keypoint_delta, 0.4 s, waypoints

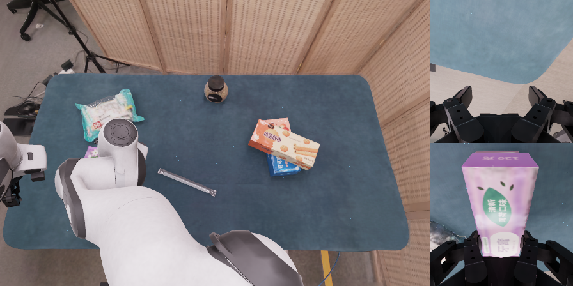R -352 753 223, -45 89 8, -21 -2 -98, 48. L -566 655 115, -45 88 -15, 34 1 -94, 78. Camera 838, 0 94 35, 100 0 0

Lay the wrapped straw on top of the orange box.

R495500505504497534490499475 L500500500502500496499500504
